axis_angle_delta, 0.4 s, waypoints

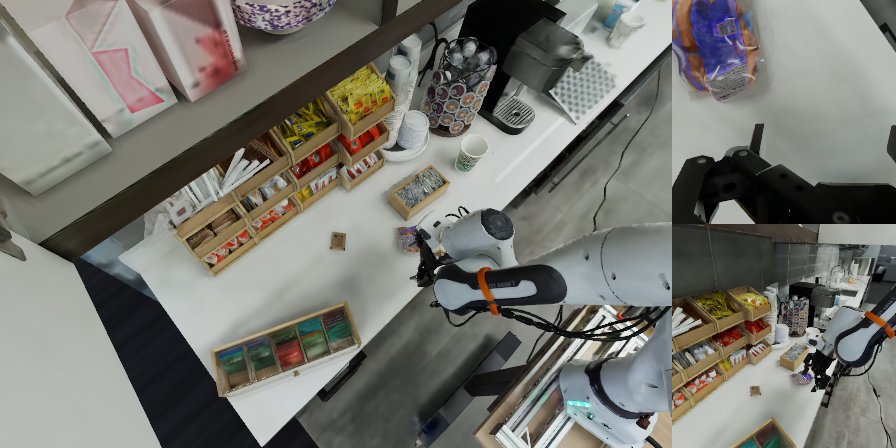R 517 130 87, 28 14 -95, -73 67 -12, 88. Camera 390 517 1037, 33 -29 -90, -65 -76 0

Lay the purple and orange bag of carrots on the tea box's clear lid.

position: 6.4 -8.1 -2.0; rotation: 0.76 0.29 -0.58 9.2; gripper: 8.8
